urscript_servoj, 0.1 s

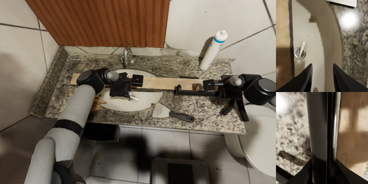R joints -50 32 -64 -111 -27 67 -75, 494 -59 60, 10 0 -100, 99 -3 10, 30. L joints -40 79 -41 -93 11 -7 -74, 468 365 96, -1 -35 -94, -100 3 0, 29. Torso joints 700. Base. Camera 189 263 671, 44 9 -89, 6 -100 -7
servoj([-0.8725, 0.5557, -1.1222, -1.9349, -0.4715, 1.1721, -1.3039]) # right
rq_move(171) # right
servoj([-0.6926, 1.3749, -0.7108, -1.6284, 0.1889, -0.1180, -1.2889]) # left
rq_move(172) # left
set_torso([0.700])
set_base([0.000, 0.000, 0.0000])

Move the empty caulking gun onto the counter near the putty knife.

servoj([-0.8741, 0.5572, -1.1607, -1.9818, -0.4559, 1.2292, -1.3203]) # right
rq_move(255) # right
rq_move(170) # left
set_base([0.000, 0.000, 0.0003])
